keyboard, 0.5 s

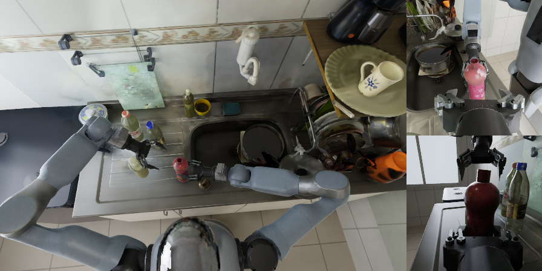R -123 992 288, -95 25 18, 19 0 98, 56. L -186 894 304, 74 64 -20, -27 0 -96, 95. Camera 1266, -1 90 43, 100 1 0

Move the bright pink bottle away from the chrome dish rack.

R> w1 z39
